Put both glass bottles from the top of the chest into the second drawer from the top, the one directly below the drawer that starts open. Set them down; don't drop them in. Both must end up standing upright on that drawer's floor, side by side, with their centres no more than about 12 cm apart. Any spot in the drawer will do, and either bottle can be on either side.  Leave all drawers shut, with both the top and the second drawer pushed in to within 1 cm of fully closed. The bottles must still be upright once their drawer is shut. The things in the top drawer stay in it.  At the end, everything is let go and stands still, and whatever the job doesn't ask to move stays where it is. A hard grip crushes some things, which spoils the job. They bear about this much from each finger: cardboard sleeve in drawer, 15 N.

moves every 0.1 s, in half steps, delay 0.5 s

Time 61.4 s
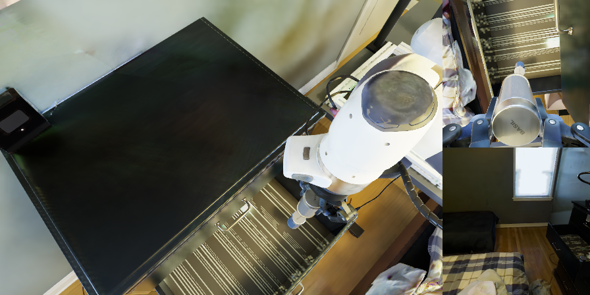C563 R549652290504600499444503583044e636567370

R502586502503496508490
R500588502503496508490
R500596502503496508490
R500580502503496508490
R502584502503496508490
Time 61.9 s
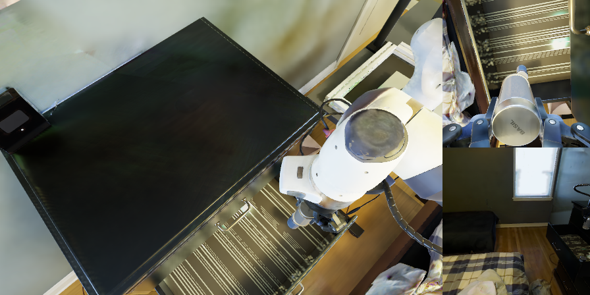C563 R550667289503600499445503583044e634569368

R502586500503496508490
R502596500503496508490
R502580502503496506490
R502584502503496506490
R500588502501496506490
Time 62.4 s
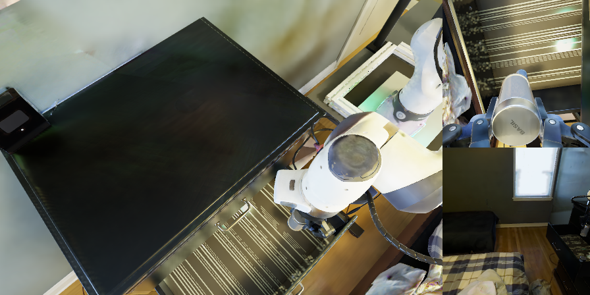C563 R550683289503600499445502583044e630571364

R500596502501496508490
R502580502501496506490
R502584502503496506490
R502586502503496506490
R502594502501496506490
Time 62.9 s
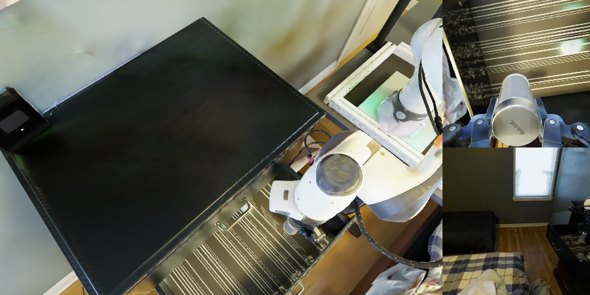C563 R550698289503600499445502584044e626574360

R502578502501494506490
R502584502501494506490
R502586502501494506490
R500592502501494506490
R500578502503494506490
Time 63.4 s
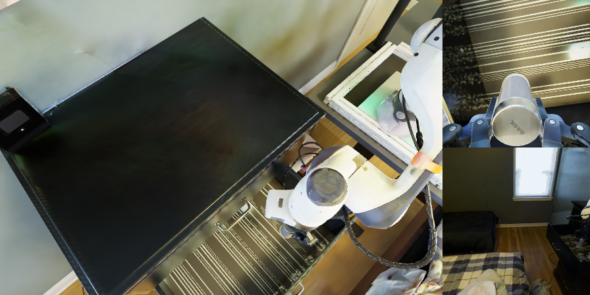C563 R550713289503600499445502584044e620579355

R500574500503494506490
R495564497501494506490
R493556495501494506490
R493548495501494506490
R493538495501494506490
